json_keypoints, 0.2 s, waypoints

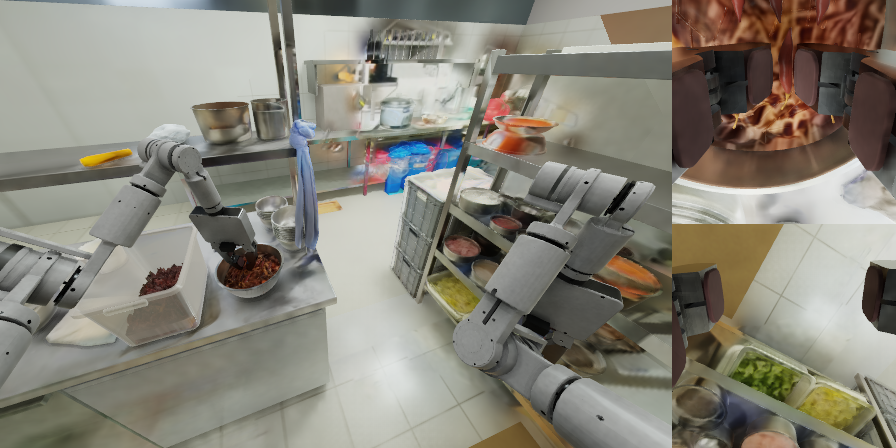R 360 -452 60, 1 -1 -100, 66 75 0, 101. L 660 342 64, 19 -2 -98, 12 99 0, 25. Base. Camera 54 -1 683, 82 1 -58, 0 -100 -1
{"right": {"points": [358.9, -450.4, 179.7, 319.6, -496.8, 59.9, 400.0, -406.4, 59.5]}, "left": {"points": [636.9, 344.1, 182.0, 663.0, 364.0, 64.4, 657.5, 319.2, 64.2]}, "base": [0.0, 0.0, 0.000]}

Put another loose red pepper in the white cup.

{"right": {"points": [358.8, -450.7, 179.7, 319.3, -497.1, 59.9, 399.9, -406.8, 59.5]}, "left": {"points": [636.0, 344.7, 177.8, 662.1, 362.0, 60.3, 657.5, 322.7, 60.1]}, "base": [0.0, 0.0, -0.001]}
